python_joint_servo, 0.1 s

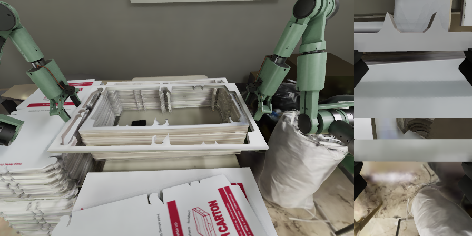R joints 165 -77 -82 -76 29 149 -65, 594 -273 237, -1 15 -99, 100 0 -1, 75. L joints 18 60 -67 -85 -75 129 34, 602 394 234, -1 -14 -99, -100 0 1, 75. Torso joints 454. Base. Head 0 42. Camera 107 -3 639, 75 1 -66, 0 -100 -2
right.servo_j([2.887, -1.348, -1.432, -1.321, 0.512, 2.600, -1.128])
right.gripper.move(0.075)
left.servo_j([0.310, 1.056, -1.172, -1.487, -1.308, 2.245, 0.587])
left.gripper.move(0.075)
torso.move(0.454)
base.move(0.000, 0.000, 0.000)
head.move(0.000, 0.733)

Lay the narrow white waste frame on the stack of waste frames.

right.servo_j([2.887, -1.393, -1.355, -1.305, 0.338, 2.598, -1.259])
left.servo_j([0.296, 1.061, -1.157, -1.441, -1.285, 2.228, 0.627])
